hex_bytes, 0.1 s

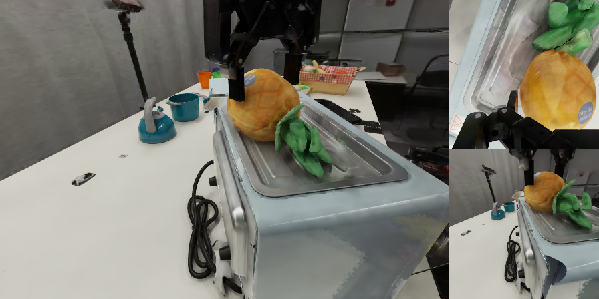R 49 82 274, 3 100 0, -82 3 -57, 87. Camera 336, -2 51 86, 100 4 0

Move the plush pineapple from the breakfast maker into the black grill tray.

801801823800800800002
